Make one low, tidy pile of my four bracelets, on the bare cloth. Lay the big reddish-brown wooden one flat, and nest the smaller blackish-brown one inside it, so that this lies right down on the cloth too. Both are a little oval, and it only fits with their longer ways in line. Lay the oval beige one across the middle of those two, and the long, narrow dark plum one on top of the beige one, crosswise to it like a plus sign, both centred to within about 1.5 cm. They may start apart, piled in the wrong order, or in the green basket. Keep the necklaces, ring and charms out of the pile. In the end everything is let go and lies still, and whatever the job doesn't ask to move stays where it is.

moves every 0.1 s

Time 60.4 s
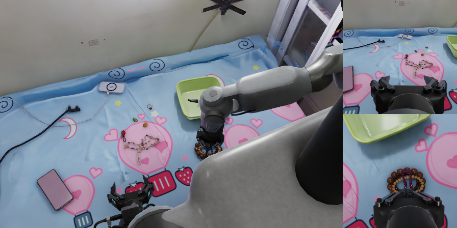C558 R533757370500600500599500484004e616649378 L467729334479557579596498527090e504660194

R500500500500500500514
R500499500500500500510
R500499500500500500507
hold
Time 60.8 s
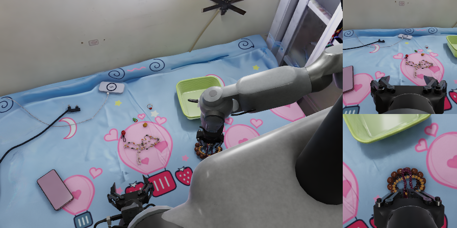C558 R532757370500600500599500484013e616649378 L467729334479557579596498527090e504660194

hold
hold
hold
R501489499500500500540
R501479497500500500540
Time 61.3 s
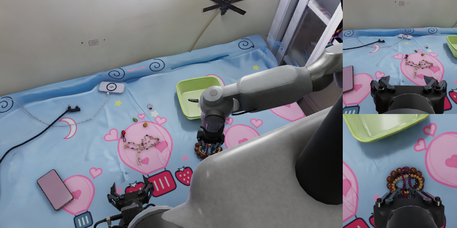C558 R533754369501600500599499484032e617648379 L467729334479557579596498527090e504660194

R500464491500500500540
R500455485500500500540
R498463487500500501536
R498476492501500501524
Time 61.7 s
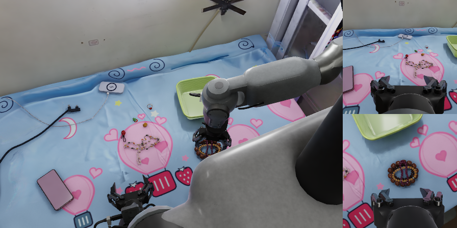C558 R533740364501600500599499484084e618644380 L467729334479557579596498527090e504660194

R500490497501500501509
R499496499
hold
hold
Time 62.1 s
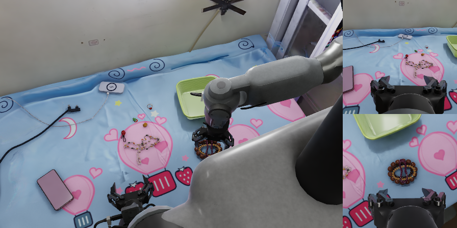C558 R533739363500600500599500484090e619643381 L467729334479557579596498527090e504660194

hold
hold
hold
hold
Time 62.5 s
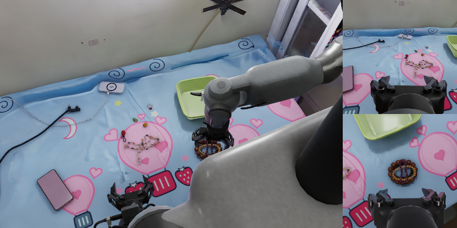C558 R533739364500600500599500484090e619643381 L467729334479557579596498527090e504660194

hold
hold
hold
hold
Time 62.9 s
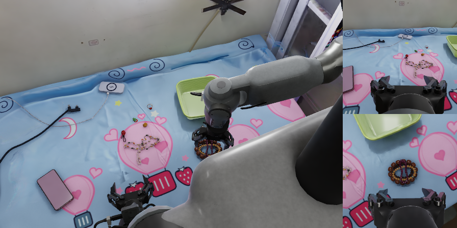C558 R533739364500600500599500484090e619643381 L467729334479557579596498527090e504660194

hold
hold
hold
hold
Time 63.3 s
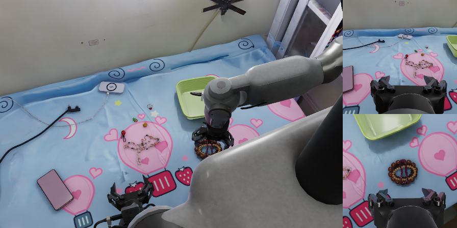C558 R533739364500600500599500484090e619643381 L467729334479557579596498527090e504660194

done
